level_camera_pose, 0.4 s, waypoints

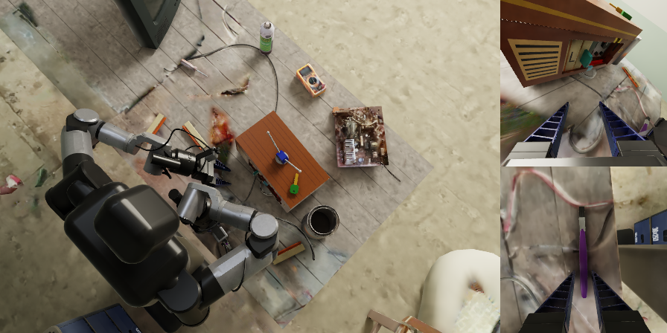R -143 1438 90, 21 94 -26, -78 0 -62, 33. L -87 1390 277, 87 48 -15, 7 -40 -91, 61. Camera 1451, -1 97 22, 100 1 0
R464859273521594474422500438033 L478847319587548485507460409061

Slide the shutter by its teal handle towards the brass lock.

R465852273522594474423500436034 L478847319586548485507460409061
